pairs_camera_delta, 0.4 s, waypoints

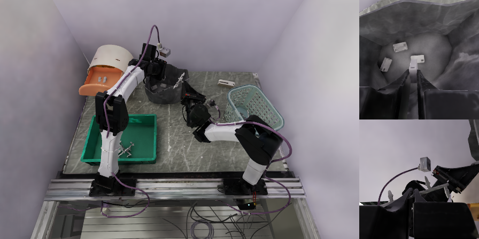R 29 -162 764, 2 -93 36, -35 33 87, 4. L -95 -241 935, 39 -20 90, 86 43 -28, 11. Camera 852, 4 -51 -86

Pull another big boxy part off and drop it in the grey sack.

R: position x=-5 y=+8 z=-1 rotation rx=-0.1 ry=-1.6 rz=-1.1 grip=-4 | L: position x=-8 y=-5 z=+13 rotation rx=+1.3 ry=-3.4 rz=-0.3 grip=-11
